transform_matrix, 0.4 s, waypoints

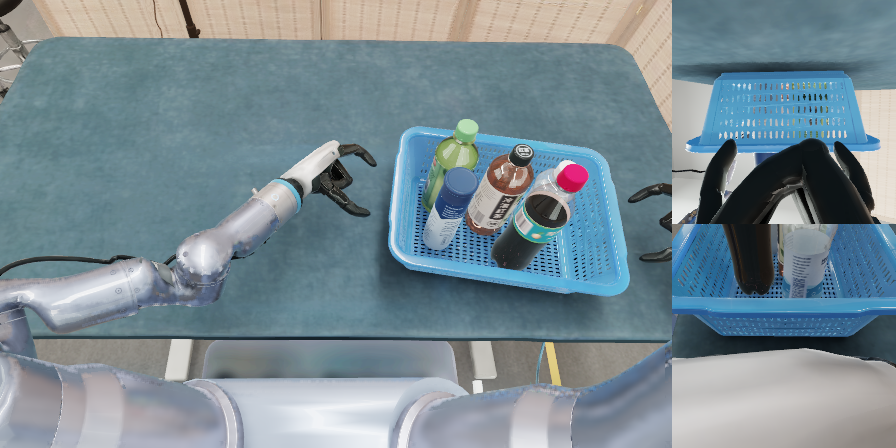R 342 -482 84, 10 78 -62, 99 -12 0, 96, tips -16 77 132, -24 158 132, -27 83 82, -42 84 70, -57 82 62. L 400 -51 85, -12 -96 -26, 99 -13 2, 89, tips 21 76 133, 33 153 134, 32 80 79, 45 82 66, 61 82 59. Camera -12 -8 666, 51 1 -86, 4 -100 1
right matrix: 0.072 0.993 0.097 0.342 0.616 -0.121 0.778 -0.482 0.784 0.003 -0.620 0.084; gripper: 0.096; thumb: -0.016 0.077 0.132; index: -0.024 0.158 0.132; middle: -0.027 0.083 0.082; ring: -0.042 0.084 0.070; little: -0.057 0.082 0.062
left matrix: 0.050 0.992 -0.117 0.400 0.257 -0.126 -0.958 -0.051 -0.965 0.018 -0.262 0.085; gripper: 0.089; thumb: 0.021 0.076 0.133; index: 0.033 0.153 0.134; middle: 0.032 0.080 0.079; ring: 0.045 0.082 0.066; little: 0.061 0.082 0.059

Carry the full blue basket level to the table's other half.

right matrix: 0.066 0.993 0.096 0.342 0.623 -0.116 0.774 -0.479 0.780 0.008 -0.626 0.078
left matrix: 0.047 0.990 -0.131 0.398 0.320 -0.139 -0.937 -0.059 -0.946 0.002 -0.323 0.078; gripper: 0.095; thumb: 0.021 0.077 0.133
